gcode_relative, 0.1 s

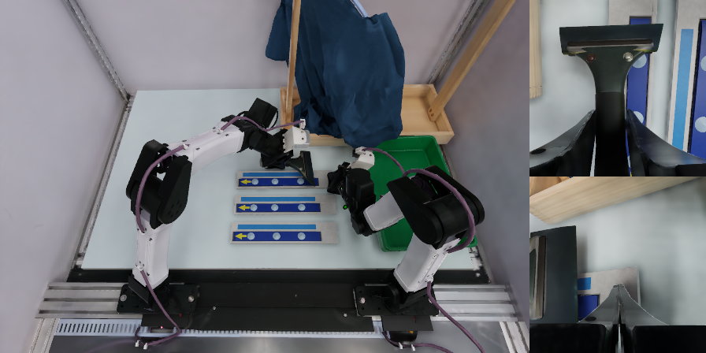R 369 -178 38, 92 15 -35, 0 -92 -39, 0. L 382 -25 91, 11 -68 -73, -99 -7 -9, 28. Camera -126 11 858, 51 2 -86, 1 -100 -2

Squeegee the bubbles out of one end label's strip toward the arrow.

T2 G91 G1 X-0.4 Y0.1 Z-0.2 A0.0 B0.0 C0.0 S0.0
